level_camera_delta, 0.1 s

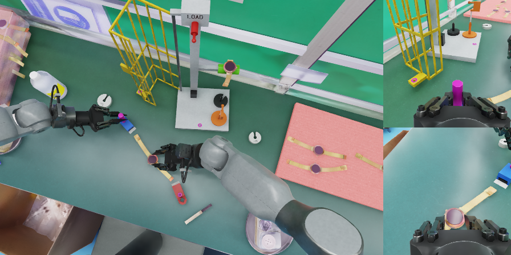R -138 979 118, -69 72 2, 3 1 100, 37. L -243 935 265, 82 54 17, 20 0 -98, 17. Camera 997, 0 97 24, 100 0 0

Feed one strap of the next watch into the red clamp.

R500499503500498500463 L498504498500500499483
